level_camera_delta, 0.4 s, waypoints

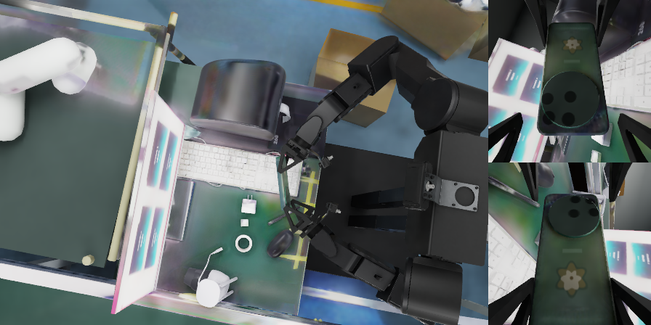R 130 1110 151, -54 38 -75, -32 -92 -24, 75. L 151 1129 35, -70 6 71, 31 92 23, 100. Camera 1260, 1 99 15, 100 -1 0

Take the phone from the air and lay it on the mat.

R500500500500500500459 L487500528501499499501
